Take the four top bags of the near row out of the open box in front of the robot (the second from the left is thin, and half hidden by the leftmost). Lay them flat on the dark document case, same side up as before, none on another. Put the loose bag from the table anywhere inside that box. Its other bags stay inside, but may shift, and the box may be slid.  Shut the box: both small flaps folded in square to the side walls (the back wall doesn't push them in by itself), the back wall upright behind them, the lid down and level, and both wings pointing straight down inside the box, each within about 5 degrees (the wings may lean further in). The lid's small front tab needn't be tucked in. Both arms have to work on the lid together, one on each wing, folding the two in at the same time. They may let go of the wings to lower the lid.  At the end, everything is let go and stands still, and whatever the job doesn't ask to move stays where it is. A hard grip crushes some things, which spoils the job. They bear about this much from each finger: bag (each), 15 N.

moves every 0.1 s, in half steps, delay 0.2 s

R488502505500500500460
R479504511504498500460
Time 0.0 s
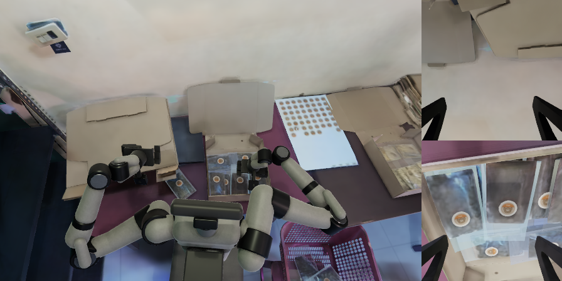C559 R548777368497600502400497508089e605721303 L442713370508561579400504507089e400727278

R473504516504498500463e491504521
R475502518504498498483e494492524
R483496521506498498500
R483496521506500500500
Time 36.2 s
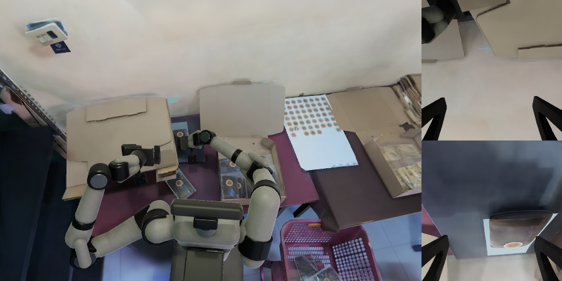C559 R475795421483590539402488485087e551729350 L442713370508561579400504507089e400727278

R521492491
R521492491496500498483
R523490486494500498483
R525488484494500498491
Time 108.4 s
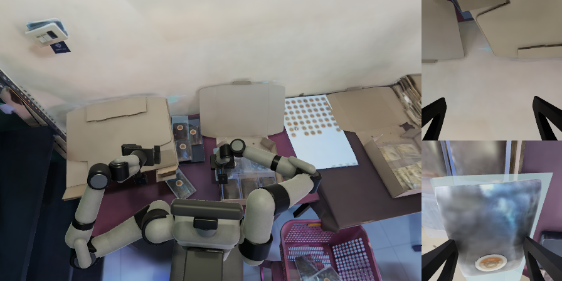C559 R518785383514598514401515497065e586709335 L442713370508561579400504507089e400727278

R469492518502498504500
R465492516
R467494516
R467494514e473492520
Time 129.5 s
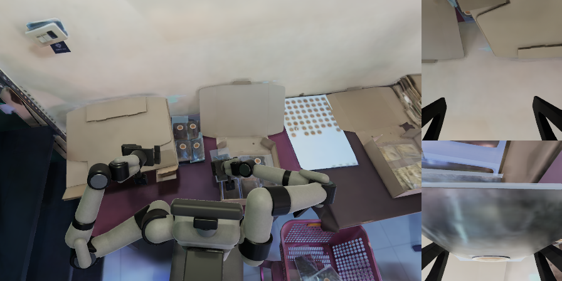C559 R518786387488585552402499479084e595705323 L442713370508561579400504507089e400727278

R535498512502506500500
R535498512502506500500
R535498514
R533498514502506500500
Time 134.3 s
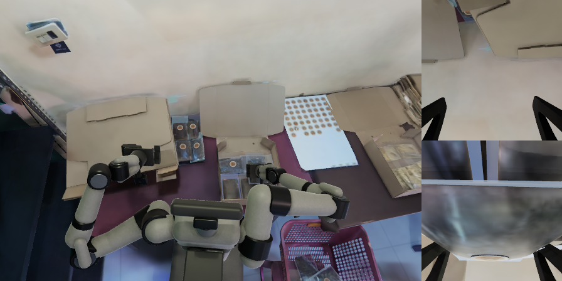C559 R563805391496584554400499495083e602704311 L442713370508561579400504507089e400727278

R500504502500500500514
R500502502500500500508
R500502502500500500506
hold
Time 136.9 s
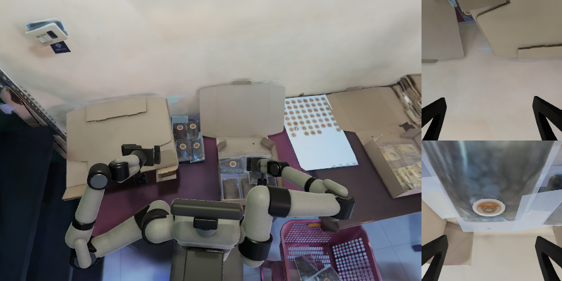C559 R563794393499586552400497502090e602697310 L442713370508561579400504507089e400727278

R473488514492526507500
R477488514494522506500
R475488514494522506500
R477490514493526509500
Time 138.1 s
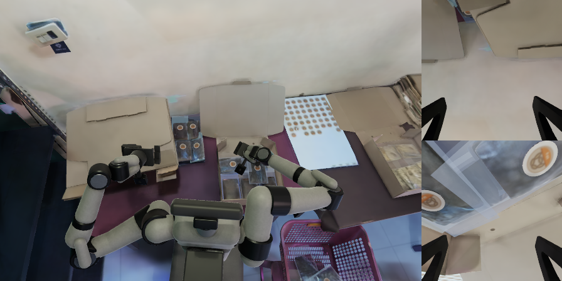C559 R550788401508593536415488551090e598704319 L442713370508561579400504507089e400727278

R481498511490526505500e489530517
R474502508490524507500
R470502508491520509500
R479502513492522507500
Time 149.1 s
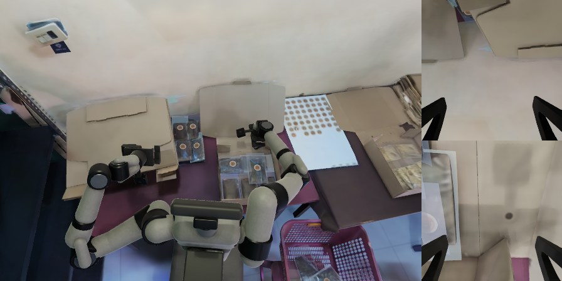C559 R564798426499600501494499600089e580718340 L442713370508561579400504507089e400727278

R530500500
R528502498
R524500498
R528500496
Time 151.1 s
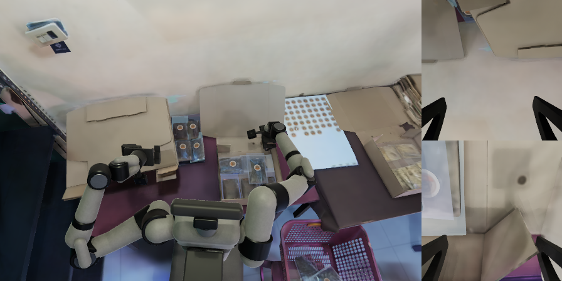C559 R577797424500600501494499600089e585716337 L442713370508561579400504507089e400727278

R501502492500500500460
R502502496500500500460
R502504496498500500460
R498504496498500500460
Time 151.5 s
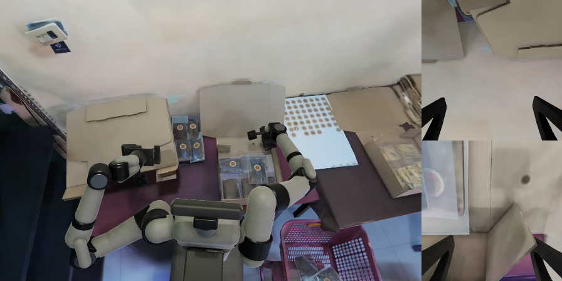C559 R577797422500600501494499600066e586716336 L442713370508561579400504507089e400727278

R498502498500500500461
R500502498500500500476
hold
hold
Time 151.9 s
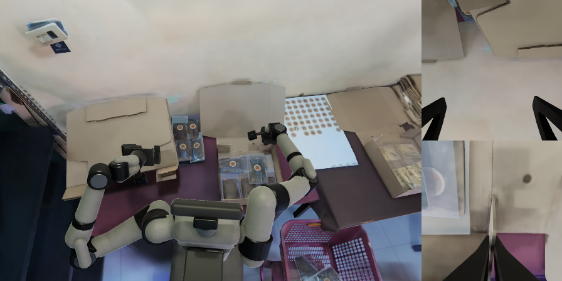C559 R577797422500600501494499600004e586716336 L442713370508561579400504507089e400727278

hold
hold
R500502498500500500524
R500502500500500500524
R500500500500500500519
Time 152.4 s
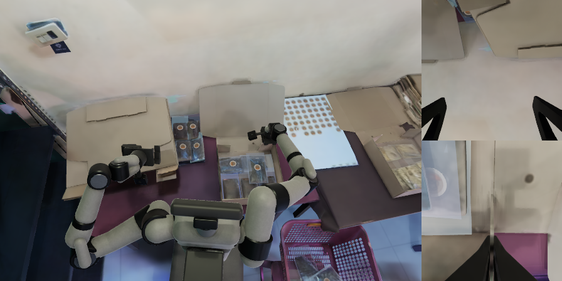C559 R577798422500600501494499600005e586716336 L442713370508561579400504507089e400727278

hold
hold
hold
hold
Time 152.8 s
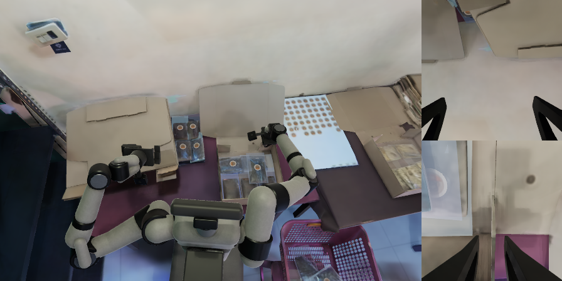C559 R577798422500600501494499600026e586716336 L442713370508561579400504507089e400727278

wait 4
R500488500500500500519 L498502506502504494500
R500476500500502500519 L497502512505508488500
R502468500500502500511 L493504515507508485500
R502470500 L495502510507508487500e511538515
R504472496500496498500 L495502510505508488500e511540519
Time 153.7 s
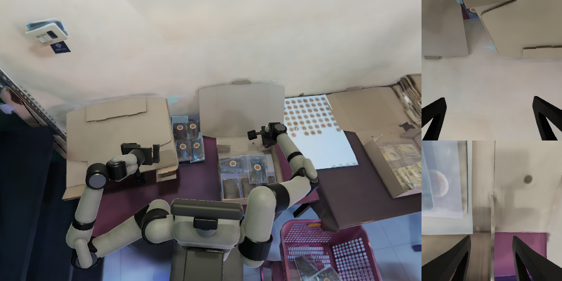C559 R577795422499600501495499600043e587715335 L441713372515559580401510510089e400730278

R503472492500492498500 L495496514509508487500
R503470492500492498500 L495496514509508487500
R506470494500492498500 L495502512507510487500
R502480494498492500500 L497500508505506492500
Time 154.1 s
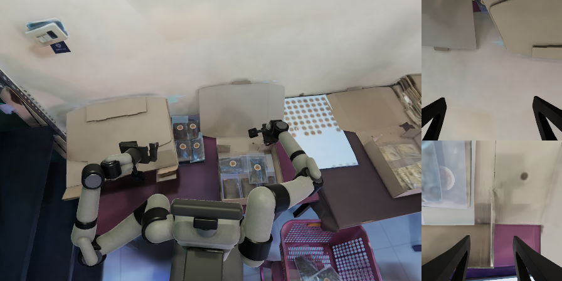C559 R577790421500600502492498600043e589712334 L440714375525554581403519517089e402736280

R505492486500482498500 L495502514507510485500e510518503
R507498479502470498500 L495504520508516477500e515530509
R511502483502476496500 L493504517507510479500
R513502483502478496500 L491498517509510481500
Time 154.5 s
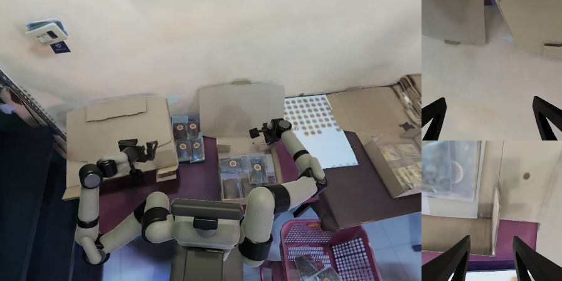C559 R577786420500600502482498598043e591709332 L440715378536547580407528525089e404741282

R509504479502470496500 L492500523510516477500
R509502483502474496500 L493502519509512479500e511518507
R513504485502480496500 L495496518509508483500e502506496
R507504485502478498500 L498506524507510485500
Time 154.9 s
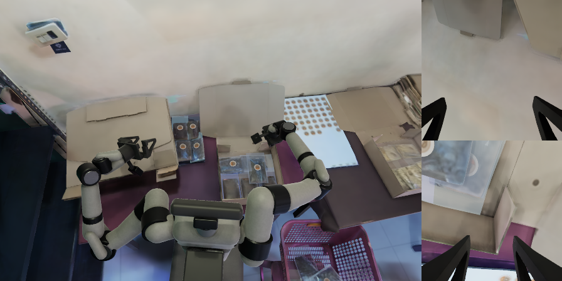C559 R579785417500600504465497594043e593707329 L439716382550537578415540536089e408748286

R507506483502476496500 L498510528507512481500
R509506485502482496500 L498498522507508485500
R505506490500486498500 L502498522505504492500e494498504
R505504492500488498500 L506500526504502494500
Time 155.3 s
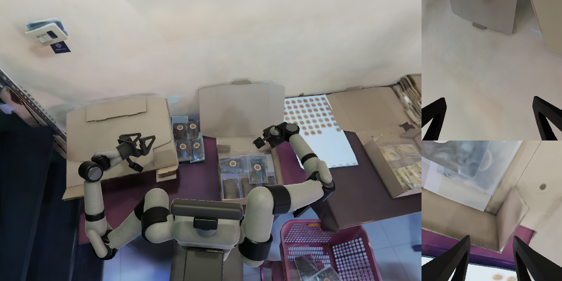C559 R580786414501600506452496588043e595706327 L439718386560527575423547544089e408749287

R505504492502488498500 L510508525502502496500
R509504491502488498500 L510508525502502496500
R507504489500488496500 L510506527502504496500
R503504490500488498500 L512504527502504496500
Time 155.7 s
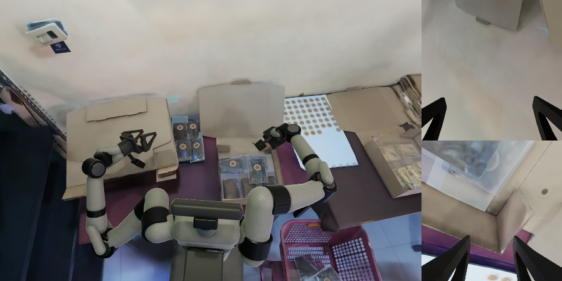C559 R581786413501600507445495583043e595705326 L440719391562523575426550546089e408749289

R503504492500488498500 L508502526502502496500
R505504492502488498500 L512502523
R505504492502488498500 L514504525500498502500
R507504489500488498500 L516504525
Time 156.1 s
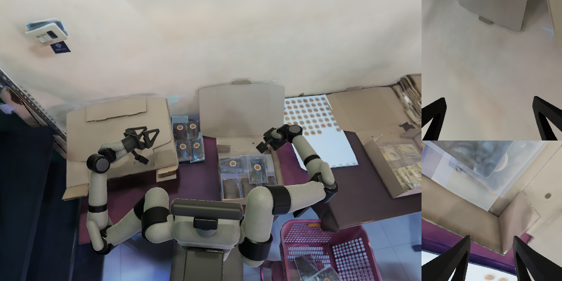C559 R581786412501600507439495579043e596705326 L442720396564520574429552548089e406748291

R503504492500488498500 L516504525500498506500
R503504492500488498500 L518506525498498506500
R507504491500490496500 L518504525498498506500
R507504491500490496500 L518504525500498506500
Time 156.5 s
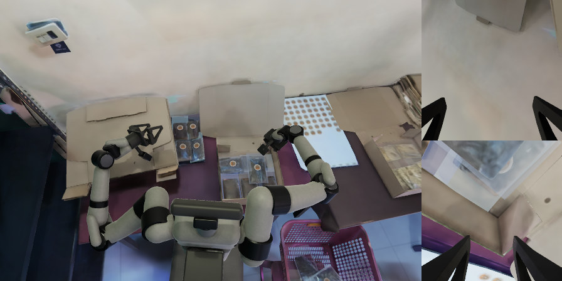C559 R581786410501600508433495574043e596704325 L445722401563522574428552546089e405747294

R507504491502490498500 L516504523
R505504492502490498500 L515504521498498506500
R505504490500488498500 L518504523498496506500
R503504490500488498500 L520502525
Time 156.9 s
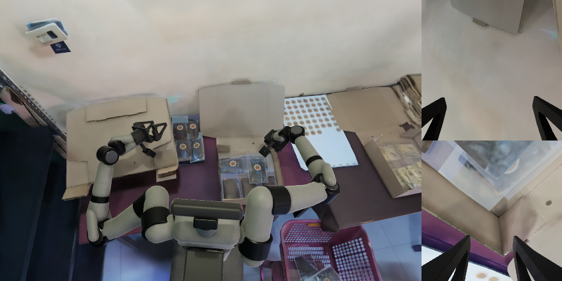C559 R583786410502600509429495570043e597704324 L448723405562525575426550545089e403744297

R503504492500488498500 L520506523498498504500e483472515
R507504491500488498500 L516506525498498506500e481468515
R505504492500490498500 L518506525498498506500
R507504491500490498500 L516508525498496506500
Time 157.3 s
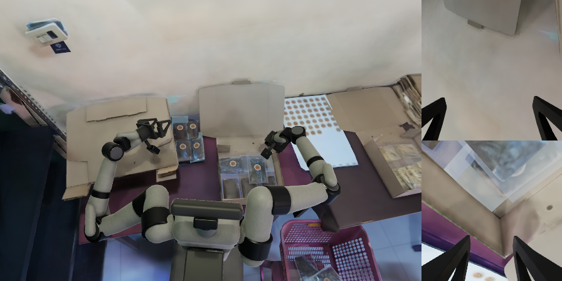C559 R583786408501600510423495564043e597703324 L452725410559527576423548543089e401741300

R508502493500490498500 L512502523498496506500
R506504494502490498500 L514502523498498506500
R508502493502490498500e506508494 L514502525
R509502491500490498500 L512504525500496506500
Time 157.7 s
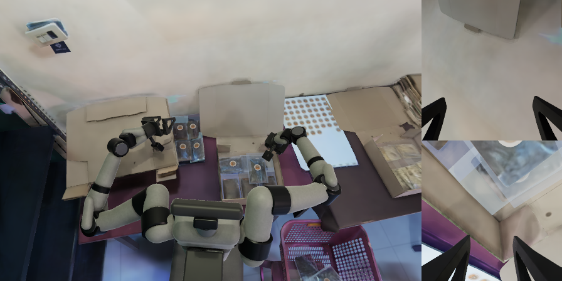C559 R583786407501599510419495559043e598703323 L456726414558531576422547541089e399736304

R505502492500488498500 L512504525500494506500
R505504492500488496500 L514504527498496506500
R506500496502490498500 L514504525498498506500
R504498496502490498500 L510500527500496506500
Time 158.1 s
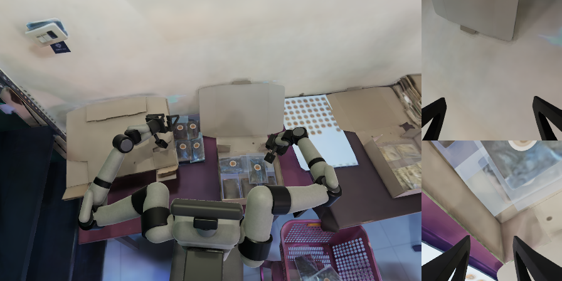C559 R584787405501599510415496553043e598704322 L459728419556533576420545539089e397732308

R506498496502490498500 L510500525500496506500
R506500494502490498500 L512500525500496506500
R506500494502488498500 L512498527500496506500
R506500494500488498500 L512500527500496506500
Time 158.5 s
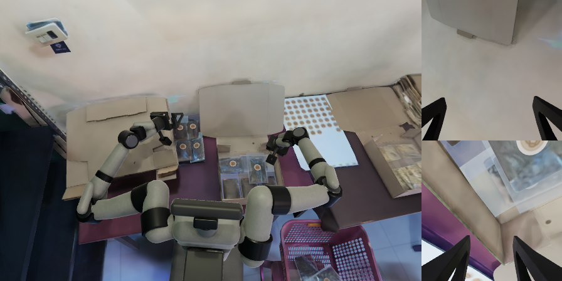C559 R584787404501599512412496548043e599704322 L463730423554536576418543537089e396727313

R506498496500490498500 L510500527500496506500
R506498496502490498500 L512498527500496504500
R506500496502488498500 L514496527500496504500
R506500494502488498500 L514496527
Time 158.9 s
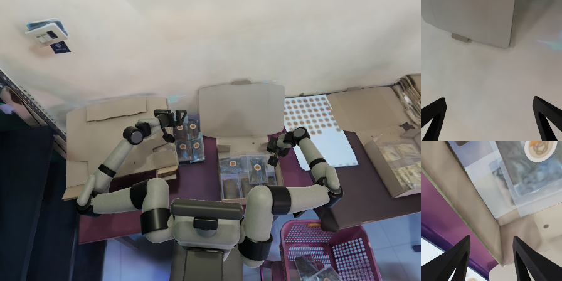C559 R585787403501599512409496541043e599704321 L466732428551540576416541535089e397724318

R506500496502490500500 L514498525502496504500
R506500494500490500500 L514504523500496504500
R508500493500490498500 L516508523498498504500
R508500493502490498500 L514508525498498504500
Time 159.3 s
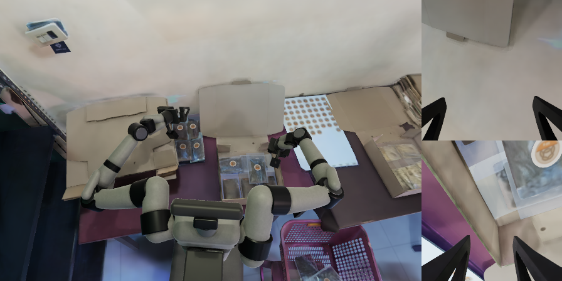C559 R585787402500599513406495534043e599704321 L469732433548541578414539533089e400724323

R508500493502490498500 L516508523498498504500
R505500492500490498500 L516508523500498504500
R506500494500488498500 L516510523500498504500
R504500494502488498500 L516510523498498504500
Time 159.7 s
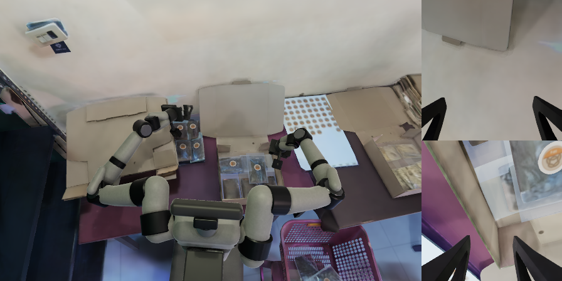C559 R586787401500599514404496528043e600704320 L472735437546543578413537531089e403726328

R504500494502490498500 L515508521498498504500
R505502492500490498500 L513510519500498504500
R508500493500490498500 L513516519498498504500
R506498494502490498500 L513520519
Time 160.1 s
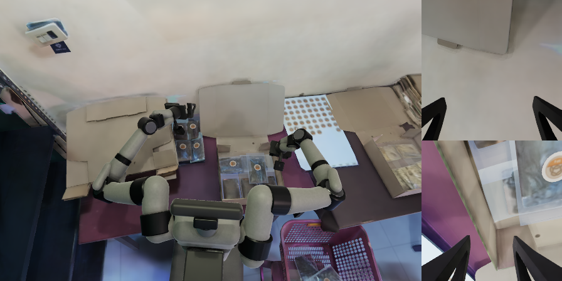C559 R586787400499599515402496521043e600704319 L475737441544545578411535530089e407727332

R506500494502490498500 L513516519498498504500
R507500491500490498500 L515516519
R507500491500488498500 L515518519498498504500
R506500494500488498500 L515518519498498504500
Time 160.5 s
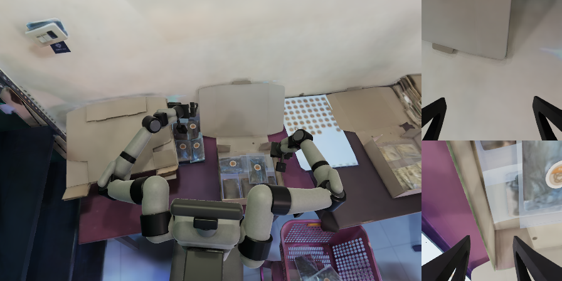C559 R587787398499599516401496515043e601704318 L477741445542547578410533528089e410729335

R506500494500490498500 L515514517
R505500492502490498500 L513516517498498504500
R505500492502490498500 L513520517
R507502491500490496500 L513522517498498504500
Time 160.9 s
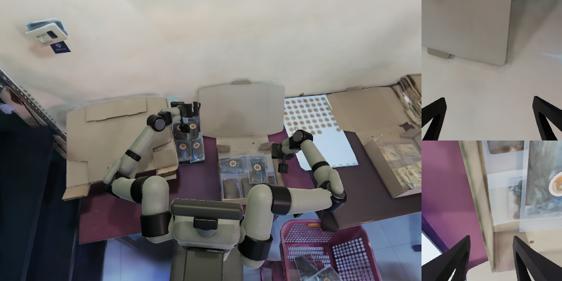C559 R587787397498599516400497508043e601704318 L480745448540548578409532527089e414730338

R508500493500490498500 L513522515
R506500494502490498500 L515520515500500502500
R507500491500490498500 L515520517500500504500
R505500492500490498500 L517518517498500502500
